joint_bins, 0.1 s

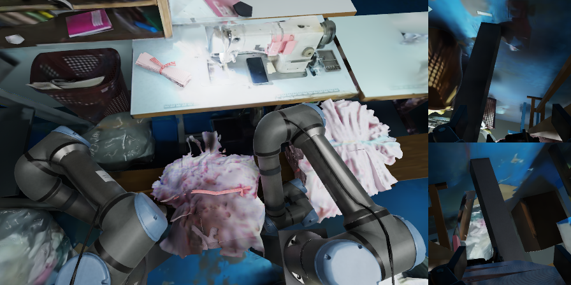R joints -75 -191 -129 31 151 88, 141 -146 -271, -38 81 -45, -92 -26 30, 88. L joints -41 -194 -112 -192 -66 145, 141 79 -293, -13 -79 -60, 98 -2 -19, 87. Camera 95 22 792, 38 -4 -92, -4 -100 3

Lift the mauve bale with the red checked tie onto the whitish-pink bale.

128 128 128 128 128 126 255 128 127 129 127 127 132 254
